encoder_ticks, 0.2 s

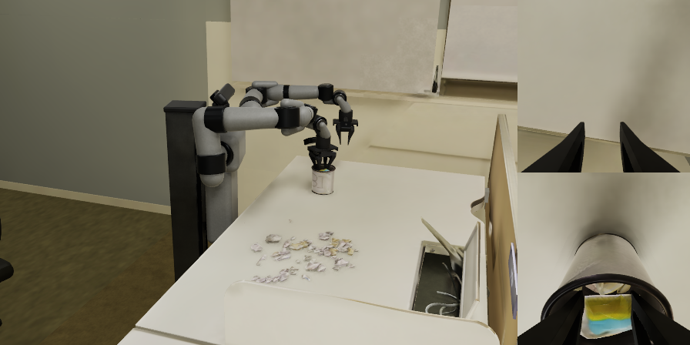R joints -96 -1 -75 -93 19 50 -72, 383 190 86, -1 0 -100, 83 56 0, 37. L joints -41 89 -19 -108 2 7 -94, 471 419 130, 0 -1 -100, -100 0 0, 28. Torso joints 517. Base. Camera 393 -1880 823, -11 93 -34, 99 12 0
950,2033,1190,988,2267,2616,1234,37,1585,3057,1831,824,2071,2126,984,28,517,0,0,2048

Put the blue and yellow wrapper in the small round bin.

950,2033,1190,989,2265,2616,1234,50,1585,3057,1831,824,2071,2126,984,28,517,0,0,2048
